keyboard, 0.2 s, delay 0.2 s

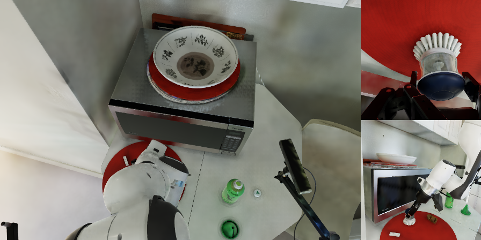R -143 976 387, -12 87 49, -96 3 -28, 59. Camera 1039, 0 86 51, 100 0 0

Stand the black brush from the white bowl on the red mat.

> x34
